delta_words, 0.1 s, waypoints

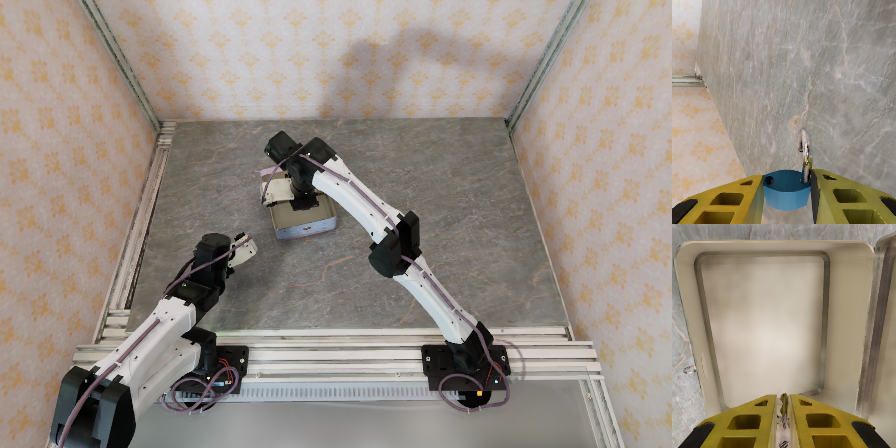R -89 834 544, -16 96 24, -22 -27 94, 4. L -293 865 427, -21 59 78, 38 78 -49, 23. Camera 955, 0 87 49, 100 0 0

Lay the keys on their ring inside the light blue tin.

R left 1 down 9 near 5 tipnear 1 ccw 1 tipright 2 close 3 L up 1 tipaway 0 close 11
